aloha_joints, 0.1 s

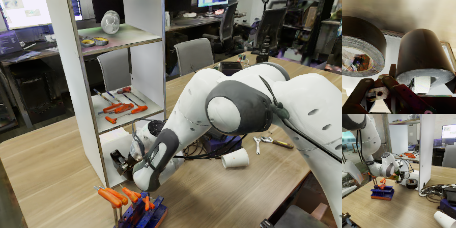R joints 7 48 1 -107 -3 189 1, 732 110 112, 52 7 -85, -16 99 -1, 62. Camera 61 432 836, 65 -54 -53, -63 -77 0
[0.128, 0.838, 0.012, -1.876, -0.052, 3.291, 0.009, 0.78]

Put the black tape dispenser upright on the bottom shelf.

[0.153, 0.977, -0.015, -1.697, -0.042, 3.262, 0.019, 0.28]
